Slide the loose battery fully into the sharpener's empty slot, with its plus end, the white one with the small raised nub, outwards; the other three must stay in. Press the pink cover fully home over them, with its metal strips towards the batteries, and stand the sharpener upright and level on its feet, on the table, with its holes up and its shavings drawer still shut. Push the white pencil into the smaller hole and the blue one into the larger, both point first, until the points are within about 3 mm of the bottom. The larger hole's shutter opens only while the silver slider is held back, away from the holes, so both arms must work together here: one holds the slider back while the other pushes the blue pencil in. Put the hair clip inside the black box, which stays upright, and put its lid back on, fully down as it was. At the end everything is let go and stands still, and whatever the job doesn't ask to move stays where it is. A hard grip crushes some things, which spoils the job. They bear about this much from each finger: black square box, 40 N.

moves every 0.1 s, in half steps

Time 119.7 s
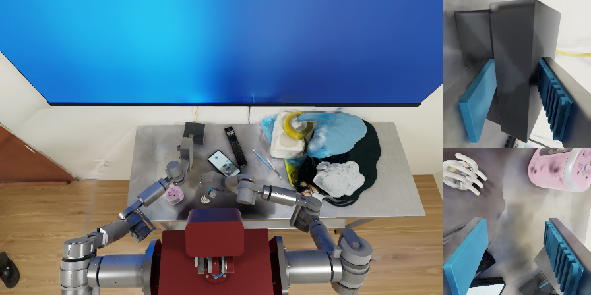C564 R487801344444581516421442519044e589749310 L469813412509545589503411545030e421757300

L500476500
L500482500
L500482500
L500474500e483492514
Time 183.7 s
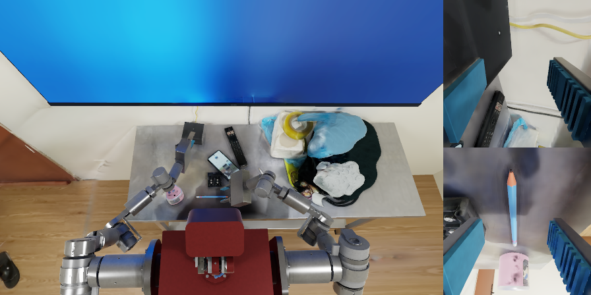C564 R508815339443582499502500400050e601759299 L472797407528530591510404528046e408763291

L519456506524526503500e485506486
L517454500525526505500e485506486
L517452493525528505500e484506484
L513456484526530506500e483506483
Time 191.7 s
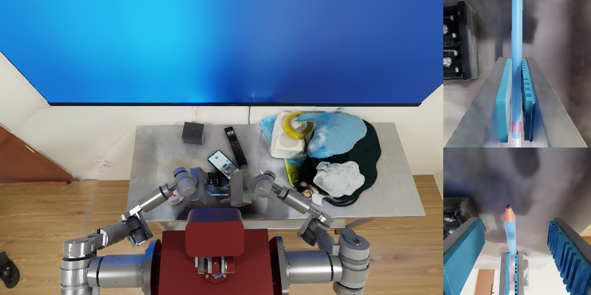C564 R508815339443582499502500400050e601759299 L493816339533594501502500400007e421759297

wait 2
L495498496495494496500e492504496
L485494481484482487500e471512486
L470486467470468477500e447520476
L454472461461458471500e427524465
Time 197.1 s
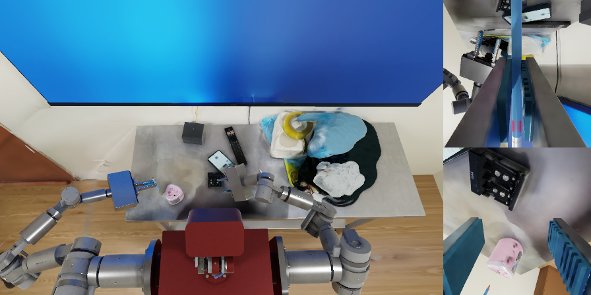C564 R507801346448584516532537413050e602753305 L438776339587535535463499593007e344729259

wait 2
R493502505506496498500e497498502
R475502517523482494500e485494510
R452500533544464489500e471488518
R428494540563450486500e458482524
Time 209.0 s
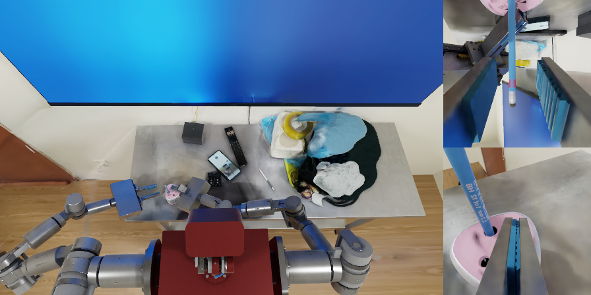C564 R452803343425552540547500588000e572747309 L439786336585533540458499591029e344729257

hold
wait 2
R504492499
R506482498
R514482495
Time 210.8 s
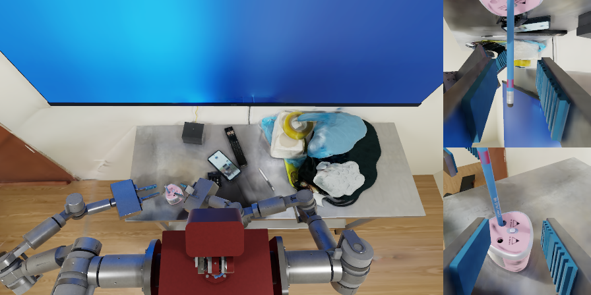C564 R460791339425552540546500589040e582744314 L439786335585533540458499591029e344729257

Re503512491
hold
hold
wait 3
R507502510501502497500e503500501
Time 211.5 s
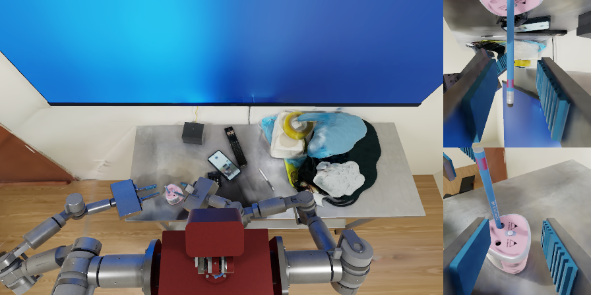C564 R461791339425552540547499588040e583745313 L439786335585533540458499591029e344729257

R528510537500510493500e508500502
R557522568496520488500e518498505
R588534592495528482500e526496506
R617544606493534476500e532496507
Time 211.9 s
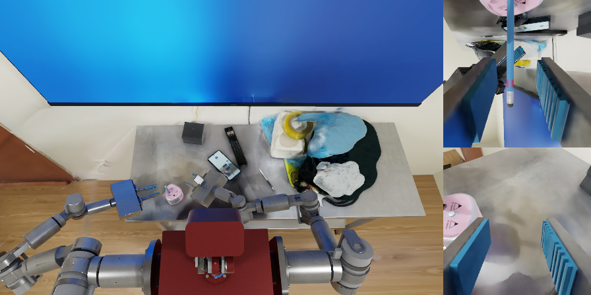C564 R475797354439562550560496580040e587745314 L439786335585533540458499591029e344729257

R645550609490536471500e537494508
R666552597482538466500e543492509
R682554576476538465500e545490508
R688552547470534467500e548490506
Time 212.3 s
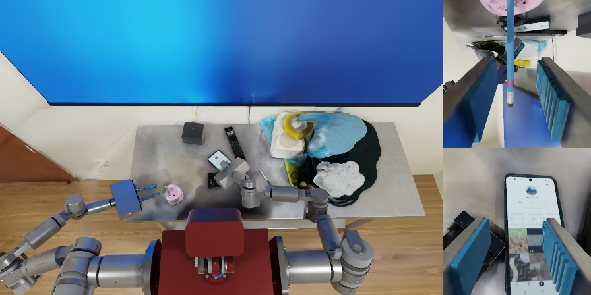C564 R512809373471581552577488562040e595743316 L439786335585533540458499591029e344729257

R686546520466528468500e551488504
R672536493461524471500e548488503
R654526469458520478500e544488501
R631516453459514482500e543488499
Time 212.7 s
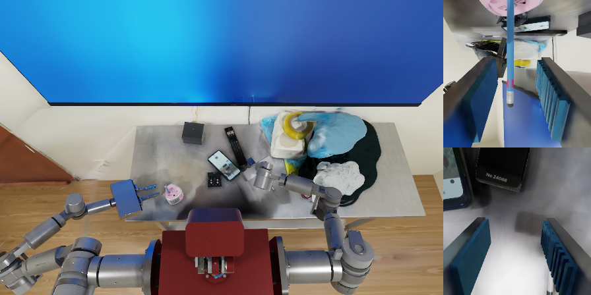C564 R547816370495596528584489553040e606741316 L439786335585533540458499591029e344729257

R606504446460508488500e538488498
R582496446465504495500e535490498
R561492451472504498500e529492497
R542492462477502499500e519494499
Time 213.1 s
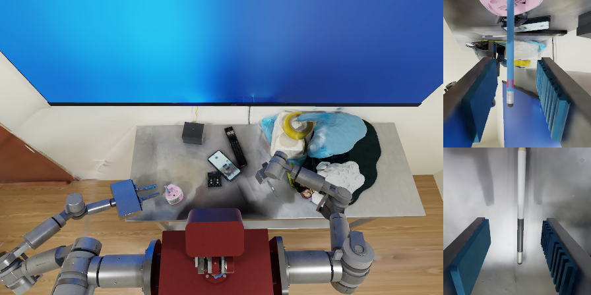C564 R563815359500600504586497552040e612739316 L439786335585533540458499591029e344729257

R521494478486500500500e509496499
R507498493e504500499
hold
hold
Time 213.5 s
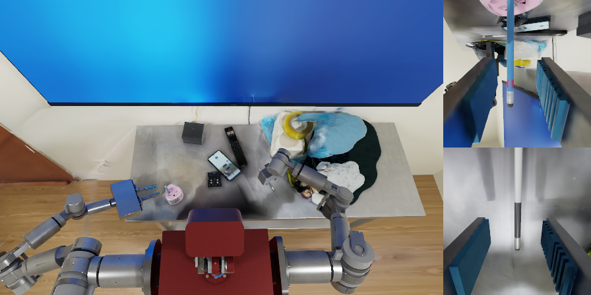C564 R565815357500600500586500552040e613738316 L439786335585533540458499591029e344729257

hold
hold
R500512500500500500477
R500524500500498500477
R500518500500498500491
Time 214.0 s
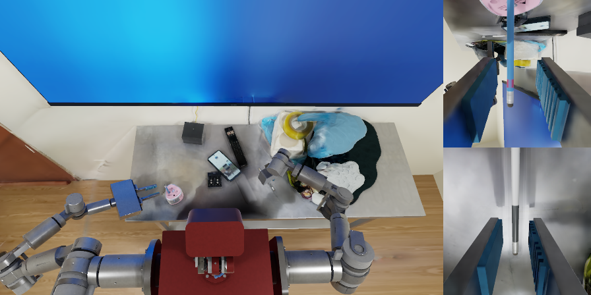C564 R566817358500600500586500552020e613739315 L439786335585533540458499591029e344729257

R500518500
R501524502
R500518500
R500514500
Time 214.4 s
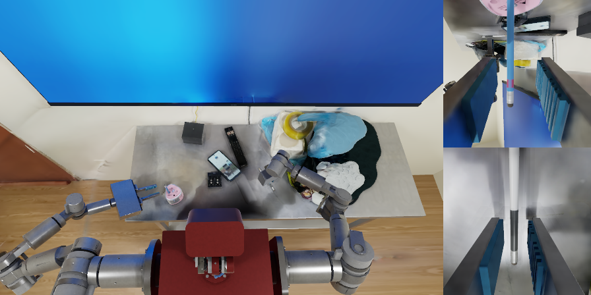C564 R566821358500600500586500552019e612740315 L439786335585533540458499591029e344729257

R500518500
R500518500
R500516500
R500510500
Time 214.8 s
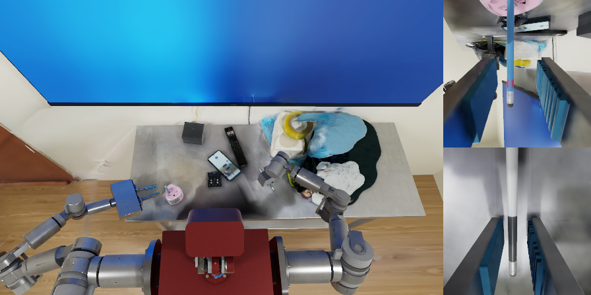C564 R566824358500600500586500552019e611741314 L439786335585533540458499591029e344729257

R500506500
R500506500500500500495
R500506500500500500495
R500504500499500498495
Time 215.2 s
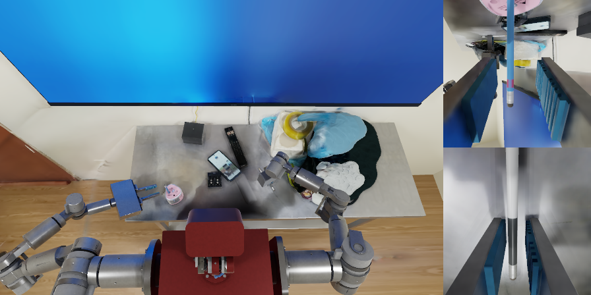C564 R566825358500600500585500552014e611742314 L439786335585533540458499591029e344729257

R499504498
R500504500500500500492
R501506497500500500493
hold
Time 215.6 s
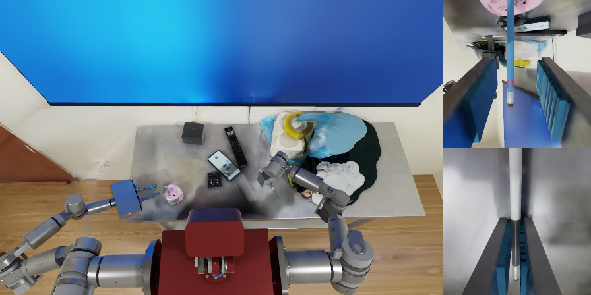C564 R565825358500600500585500552006e611741314 L439786335585533540458499591029e344729257

R503500493
R502496496
R500486500500500500505
R500476500
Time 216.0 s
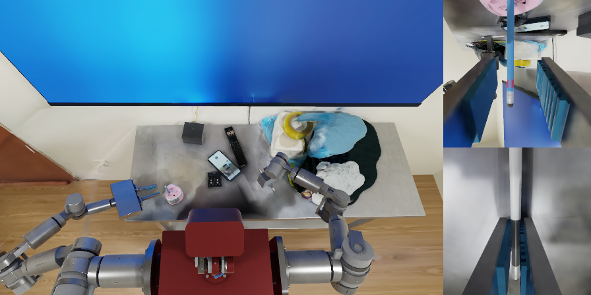C564 R566823357501600500585500553006e611741314 L439786335585533540458499591029e344729257

R500484500
R501484502
R500476500
R500482500
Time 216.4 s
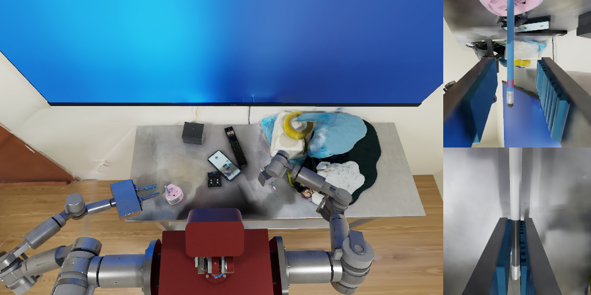C564 R566819357501600500585500553006e612740315 L439786335585533540458499591029e344729257

R500482500
R500476500
R501484502
R501496502
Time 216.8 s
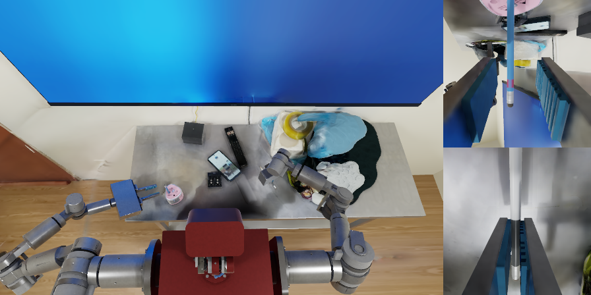C564 R566816357501600500585500552006e613739315 L439786335585533540458499591029e344729257

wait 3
Le500500500
L502500499504502502500e500500500
L502502499511504505500e501500502
L502502499515508507500e501500502
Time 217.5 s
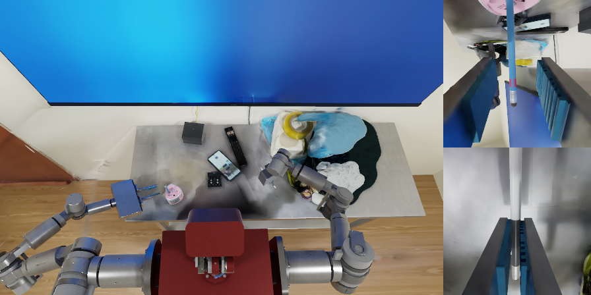C564 R566816357501600500585500552006e613739315 L439786335586533540460493591029e344729258

L502502499517510510500e501500502
L502502499522510511500e500500500
L502502496526512513500e500500500
L503502498529514514500e501502502
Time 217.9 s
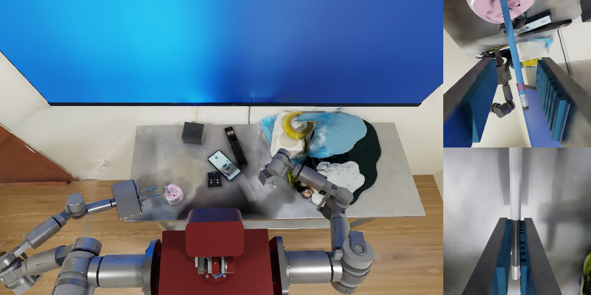C564 R566816357501600500585500552006e613739315 L439787334586535538470474592029e344729258

L503504498533516516500e501502502
L503504498534518518500e501502502
L502504496538518520500e501502502
L504504495542520519500e501500502
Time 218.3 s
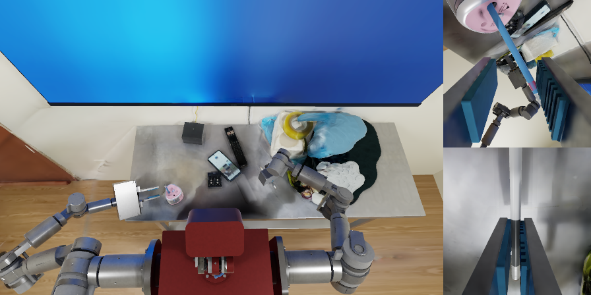C564 R566816357501600500585500552006e613739315 L440788334586536536487446584029e344730258

L505504497544522521500e501502504
L505506497544522521500e501502504
L503506498546524521500e502502503
L502506496548524523500e502504503
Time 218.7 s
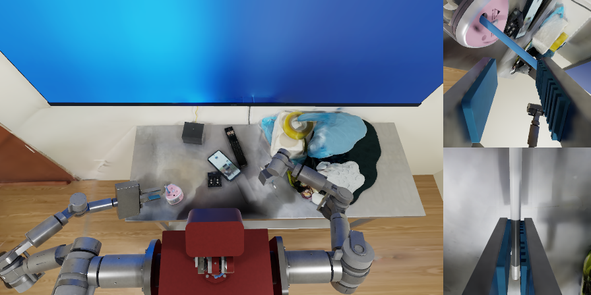C564 R566816357501600500585500552006e613739315 L441789333586538534511421561029e345730259

L503506498549526522500e502502503
L503506498549526522500e502504506
L502504499552526522500e502502503
L503506498552528522500e502502503
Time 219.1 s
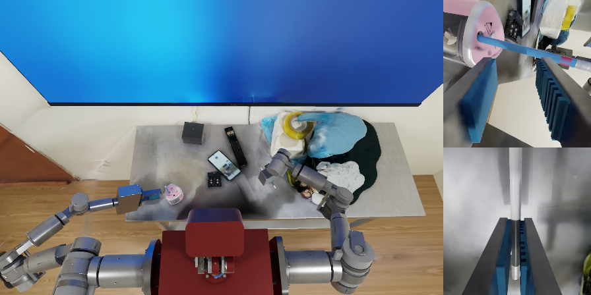C564 R566816357501600500585500552006e613739315 L441791332586541531535409523029e345731260

L503506498552528522500e501502504
L502506499552528522500e501502504
L502506499551528521500e502502503
L502506499551528521500e502502503
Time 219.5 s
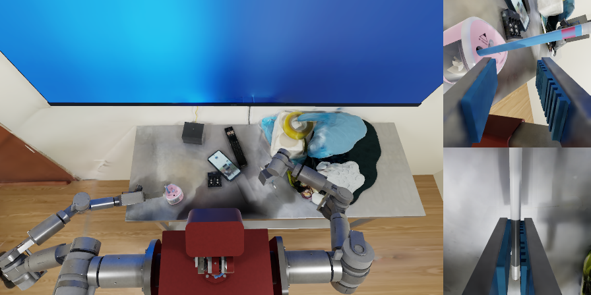C564 R566816357501600500585500552006e613739315 L441792332585543529550416478029e345731261

L502506499549528522500e502502503
L502506499548528520500e502502503
L502504499547528519500e501502504
L500504500544526518500e501502504
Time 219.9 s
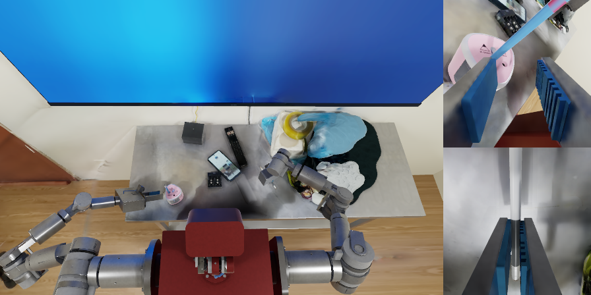C564 R566816357501600500585500552006e613739315 L441793332585546527552439441029e346732262

L501506502544524518500e502502503
L501504502543524516500e502502503
L500504500539524514500e502502503
L500504500536522514500e501502504
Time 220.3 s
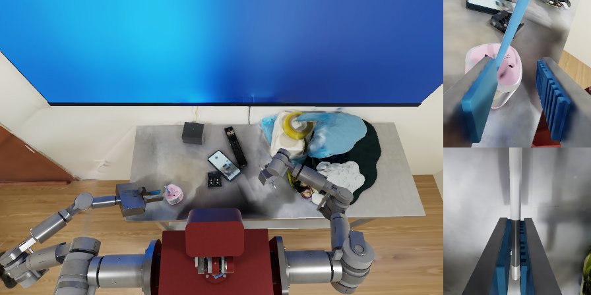C564 R566816357501600500585500552006e613739315 L442794332584548526545467417029e346732262

L501504502534520513500e501502504
L501504502530518511500e502502503
L501502502527516511500e501502502
L500502500524514510500e501500502
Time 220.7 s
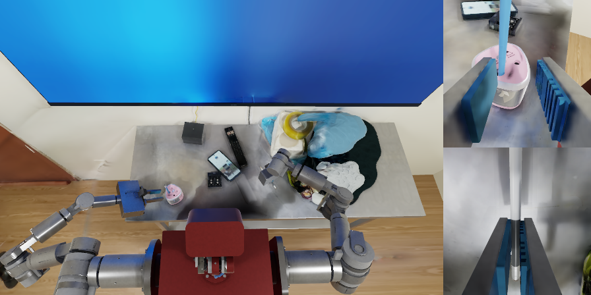C564 R566816357501600500585500552006e613739315 L441795332583550526535489407029e346732263

L500502500520512508500e501500502
L500502500515510507500e501502502
L500500500511508505500e501502502
L501500502507504503500e501500502
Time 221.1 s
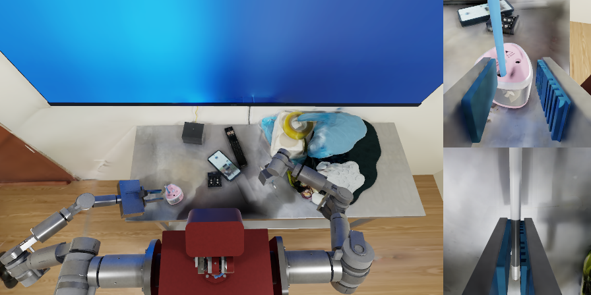C564 R566816357501600500585500552006e613739315 L441795332582551525529500404029e346733263

Le500500500
hold
hold
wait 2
R484502491497502507500e499502498
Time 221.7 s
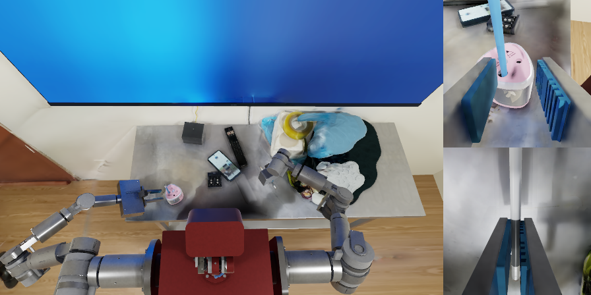C564 R565816357500600500585500552006e613739315 L441795332582551525529501404029e346733263

R440506469490512521500e495508496
R385502443480524538500e490516492
R347490426469534550500e485522489
R328468420461540556500e483526485
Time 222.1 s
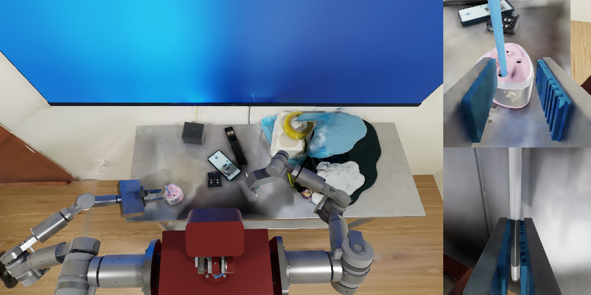C564 R540814345469594486589534531006e611742313 L442795332582551525529501404029e346733263

R331446425455542555500e483526483
R353434439456538550500e484524484
R387436456464530539500e490520485
R434458475477520523500e494512492
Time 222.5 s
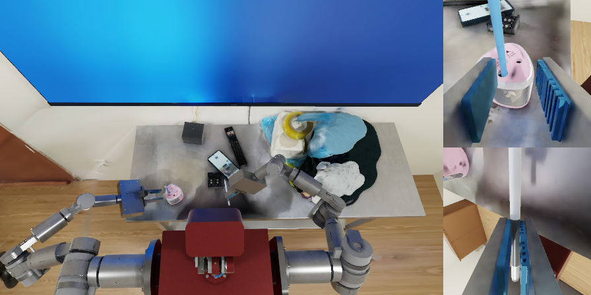C564 R512802334436572475576565495006e608747311 L442795332582551525529501404029e346733263

R477484491491508508500e498504497
R496496498
hold
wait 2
R485496496495502503500e493502500
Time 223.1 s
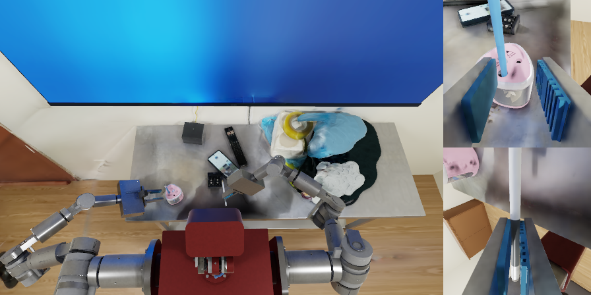C564 R510801333433570474574567491006e608748310 L442795332582551525529501404029e346733263

R445484484483512514500e481512494
R397466471466526528500e467526484
R364446468448538538500e452536472
R348430474434546541500e440540466
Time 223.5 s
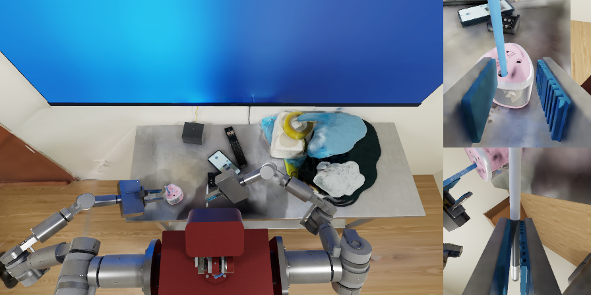C564 R487792328414545474552573455006e600753306 L442795332582551525529501404029e346733263

R348422488425552542500e434542458
R362428508418554540500e432540450
R386442525413552536500e432534447
R411462533416548529500e438528448
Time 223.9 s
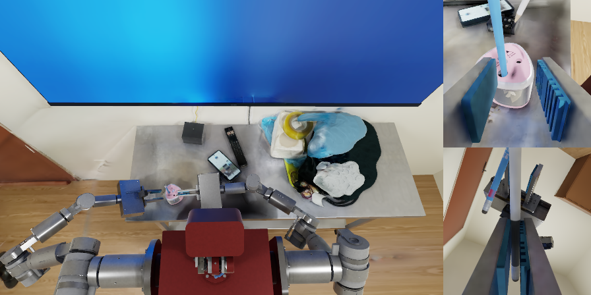C564 R460779331400509497506537407006e587760296 L442795332582551525529501404029e346733263

R435484533424542521500e448520453
R457498525443532515500e462514463
R476504514467518508500e477508477
R491502504487506502500e490502492
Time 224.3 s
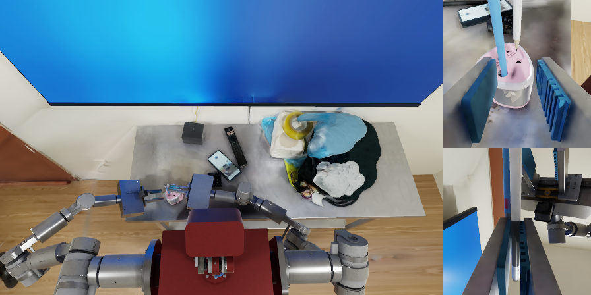C564 R452778336401501515485502401006e579763290 L442795332582551525529501404029e346733263

hold
hold
hold
hold
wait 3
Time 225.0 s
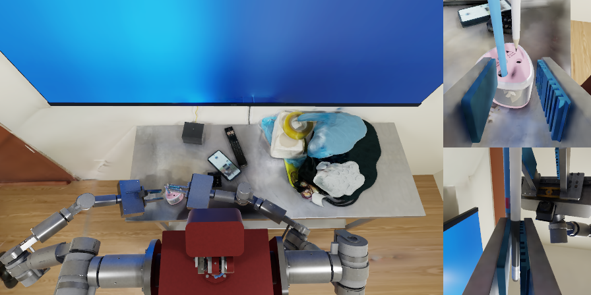C564 R452778336401501515485501401006e579763289 L442795332582551525529501404029e346733263

hold
hold
hold
hold
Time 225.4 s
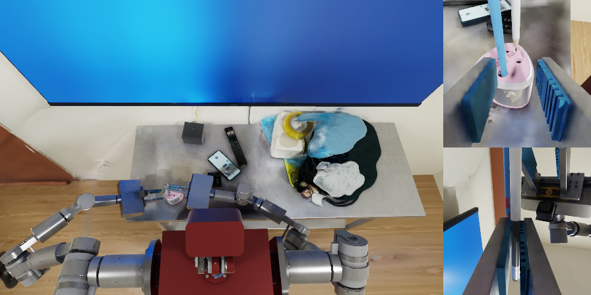C564 R452778336401501515485501401006e579763289 L442795332582551525529501404029e346733263

hold
hold
hold
hold
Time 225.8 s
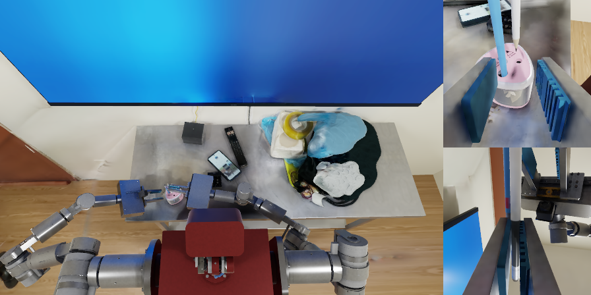C564 R452778336401501515485501401006e579763289 L442795332582551525529501404029e346733263

hold
hold
hold
hold
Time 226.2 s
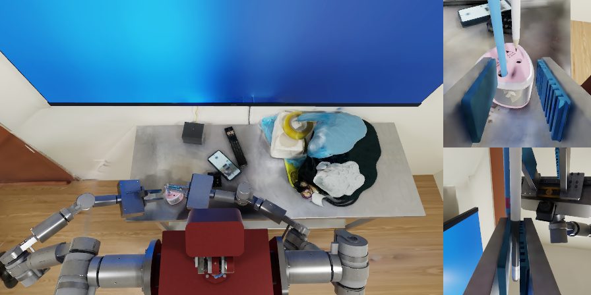C564 R452778336401501515485501401006e579763289 L442795332582551525529501404029e346733263

hold
hold
hold
hold
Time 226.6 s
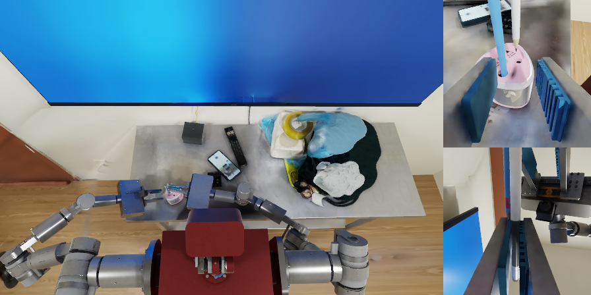C564 R452778336401501515485501401006e579763289 L442795332582551525529501404029e346733263

hold
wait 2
R500508500e494502495
R499520496e486504487
R497522492e486504487
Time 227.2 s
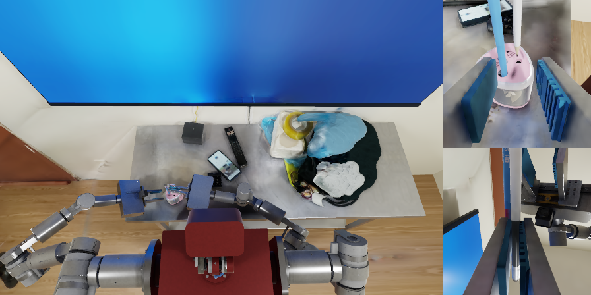C564 R452781335401502515485501401006e578764288 L442795332582551525529501404029e346733263

R498510497e494502495
hold
hold
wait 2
R503502501
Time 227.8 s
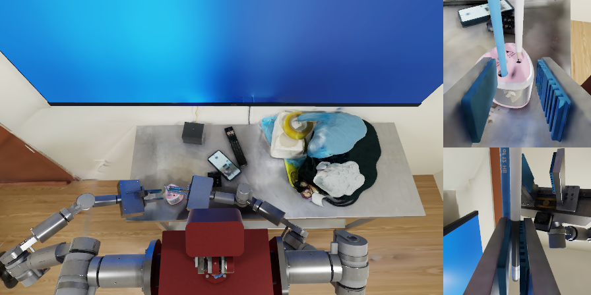C564 R452782335401502515485501401006e577764287 L442795332582551525529501404029e346733263

R506506501
R506506501
R506506501
R506506501
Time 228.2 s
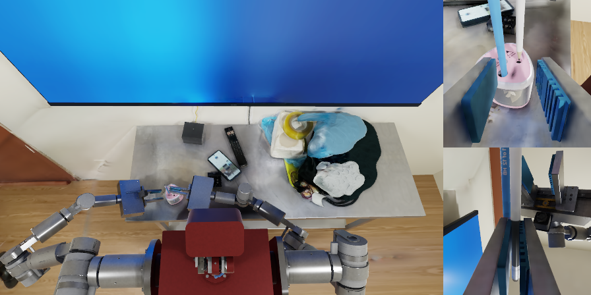C564 R452783335401501515485501401006e577764287 L442795332582551525529501404029e346733263

R506506501
R505506504
R504508502
R503508501
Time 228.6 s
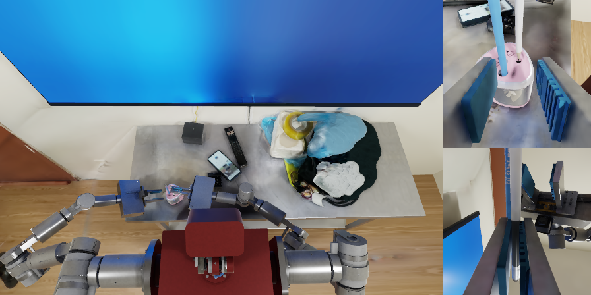C564 R454784336401502515485501401006e578764287 L442795332582551525529501404029e346733263

R500510500e501496509
R497512499e498496508
R497510499
R497508499
